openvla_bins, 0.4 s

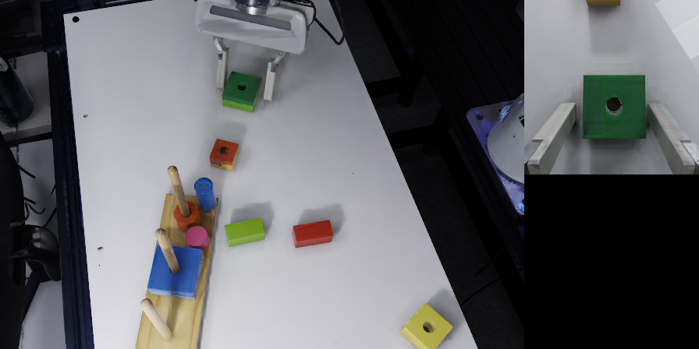R -32 -162 1004, -11 77 62, -96 -25 14, 77. Camera 815, 0 -49 -87

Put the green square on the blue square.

128 127 128 128 128 128 255
